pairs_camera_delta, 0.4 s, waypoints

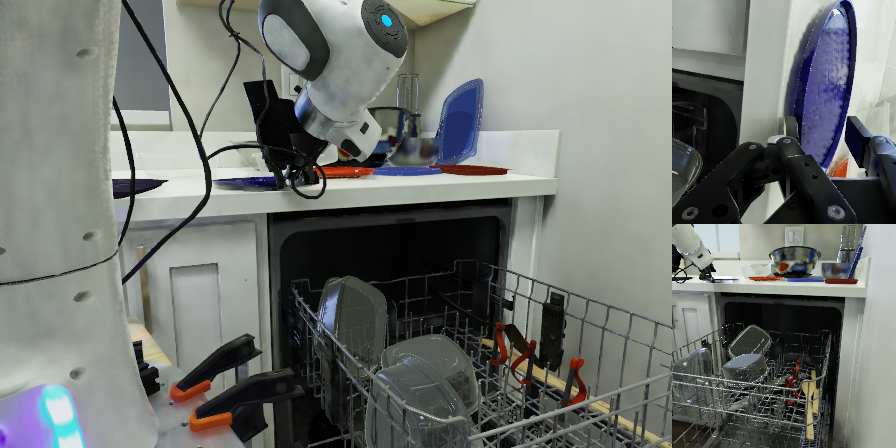R -95 -94 750, -44 37 82, -30 -92 26, 40. Camera 93, 0 -98 -20

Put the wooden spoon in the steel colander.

position x=+20 y=-14 z=-56 rotation rx=-5.3 ry=+0.4 rz=-1.6 grip=+9
